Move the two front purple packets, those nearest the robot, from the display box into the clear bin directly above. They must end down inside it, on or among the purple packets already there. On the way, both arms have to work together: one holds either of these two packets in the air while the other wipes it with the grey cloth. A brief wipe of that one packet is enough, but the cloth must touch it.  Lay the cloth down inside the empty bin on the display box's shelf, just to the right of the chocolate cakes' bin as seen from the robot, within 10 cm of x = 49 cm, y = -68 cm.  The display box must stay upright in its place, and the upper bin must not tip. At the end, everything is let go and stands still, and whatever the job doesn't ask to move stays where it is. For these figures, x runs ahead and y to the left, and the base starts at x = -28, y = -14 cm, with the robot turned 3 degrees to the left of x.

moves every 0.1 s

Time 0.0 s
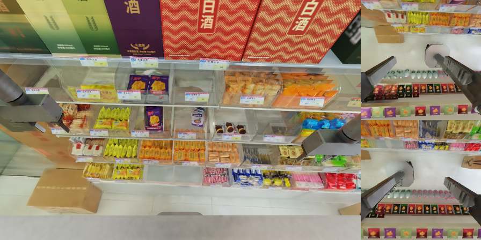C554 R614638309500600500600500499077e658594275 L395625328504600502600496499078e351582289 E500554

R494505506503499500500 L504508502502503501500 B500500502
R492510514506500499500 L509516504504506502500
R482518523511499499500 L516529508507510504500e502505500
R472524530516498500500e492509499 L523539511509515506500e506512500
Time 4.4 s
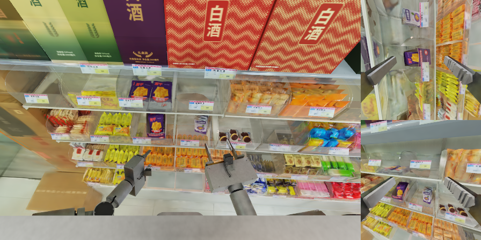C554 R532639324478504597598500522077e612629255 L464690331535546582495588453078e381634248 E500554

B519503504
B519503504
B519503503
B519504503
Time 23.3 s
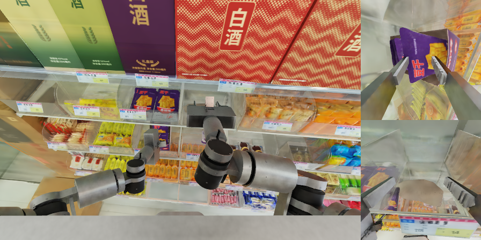C554 R526623359503546589600500497077e582612280 L476694362517563575502576435037e415626268 E500554

L501501498
hold
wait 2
L500500500
hold
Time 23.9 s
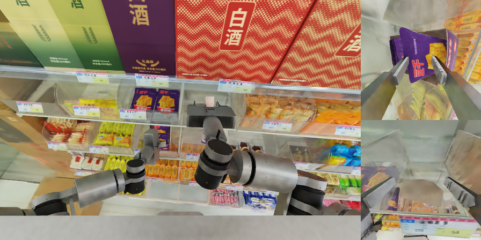C554 R526623359503546589600500497077e582612280 L476694362517563575502576435037e415627267 E500554

hold
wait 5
L500500497499500500495
L500500494498500500495
L500500493498499500500
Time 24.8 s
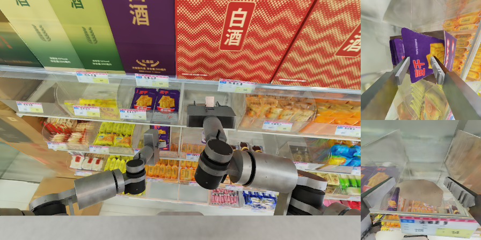C554 R526623359503546589600500497077e582612280 L476694361517565574502575434034e415627267 E500554

L500500495498499500500
L500500496
L500500495498500500500
L500501495
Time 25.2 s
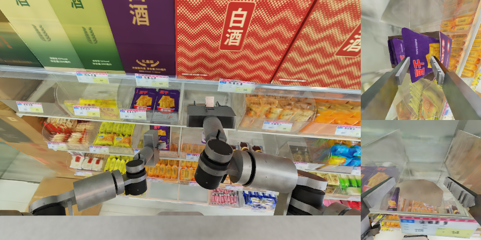C554 R526623359503546589600500497077e582612280 L476693358517567573503573432033e415628265 E500554

L501500496498500500500
L501500496
L500501497
L500501498
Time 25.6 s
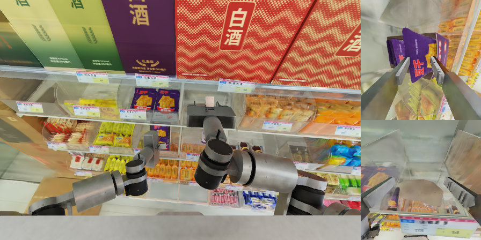C554 R526623359503546589600500497077e582612280 L476693357517568572503572431033e414628265 E500554

L500500498499500500500
L500501497
L500501498
L500501498
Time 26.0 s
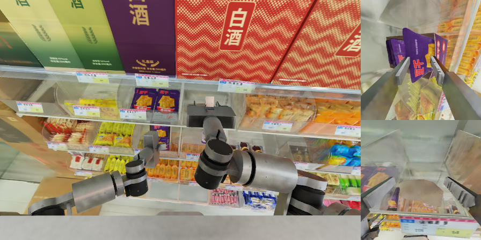C554 R526623359503546589600500497077e582612280 L476693356517568571502572430033e414628264 E500554

L500501497499500500500
L500501497
L500501498
L500501498499500500500
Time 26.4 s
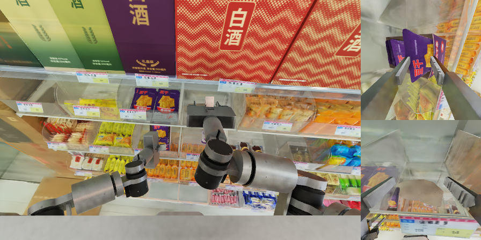C554 R526623359503546589600500497077e582612280 L476693355517569570503571430033e414629264 E500554

L500501498
L500501497
L500502497
hold
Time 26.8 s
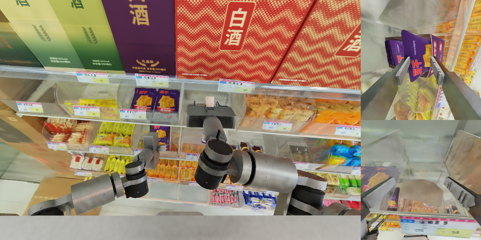C554 R526623359503546589600500497077e582612280 L476693354517569570502571429033e414629263 E500554

hold
hold
hold
L500500500
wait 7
L500501498
L500501495498500500500
L500501494
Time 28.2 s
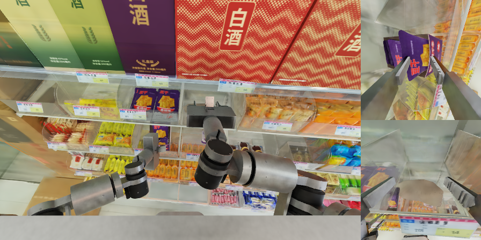C554 R526623359503546589600500497077e582612280 L476694353517571569502569428033e414629263 E500554

L500501494
L500496499
L500490504
L500495504
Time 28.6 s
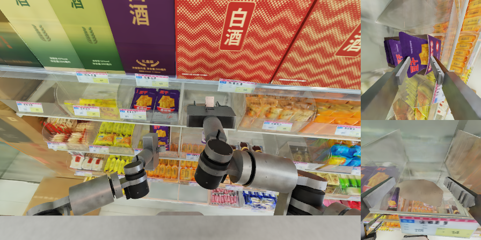C554 R526623359503546589600500497077e582612280 L476692352517571568502569428033e413630262 E500554

L500500503
L500501503
L500502503
L500502503
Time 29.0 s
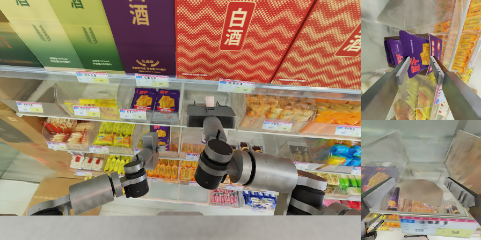C554 R526623359503546589600500497077e582612280 L476692353517571568501569428033e413629263 E500554

L501501503
L501501503
L500501503
L500501503
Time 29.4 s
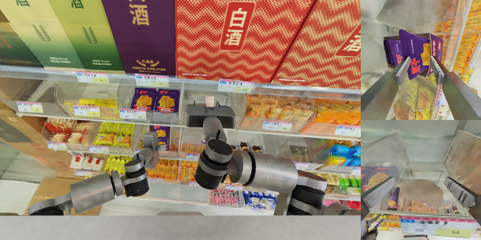C554 R526623359503546589600500497077e582612280 L476693354517571568501569428033e414629264 E500554

L500501503
L500501503501500500500
L500502502
L501501502
